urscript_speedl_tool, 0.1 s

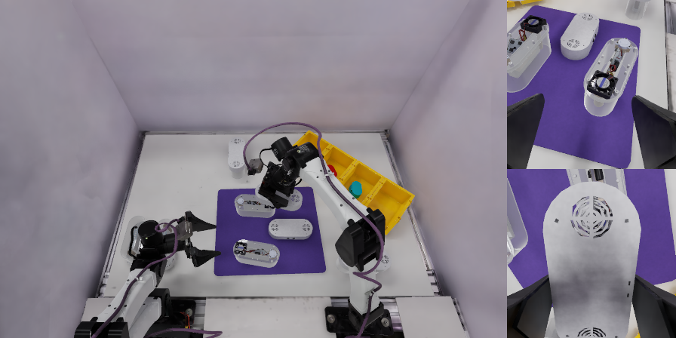R 76 820 427, -37 93 5, 30 6 95, 70. L -133 843 287, 97 7 24, 24 -8 -97, 86. Camera 989, -1 84 55, 100 1 0

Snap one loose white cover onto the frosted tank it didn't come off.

speedl(in_tool([0.030, -0.138, 0.031, 0.04, -0.03, -0.13]), a=5) # right
rq_move(175) # right
speedl(in_tool([0.000, 0.000, 0.000, 0.00, 0.00, 0.00]), a=5) # left
rq_move(20) # left
